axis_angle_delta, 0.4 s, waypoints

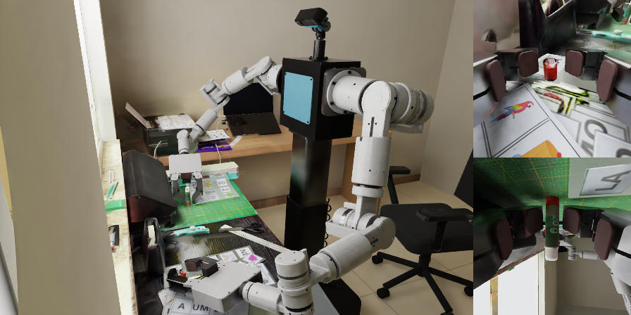R 503 -156 26, 14 89 -43, -99 17 3, 22. L 625 281 27, 44 -85 -29, -89 -45 -4, 25. Camera 752 1148 711, -32 -88 -34, -94 34 0

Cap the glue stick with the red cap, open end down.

right position: 0.3 -0.2 -0.2; rotation: -0.57 -0.76 -0.31 0.3; gripper: 2.4
left gripper: 2.4
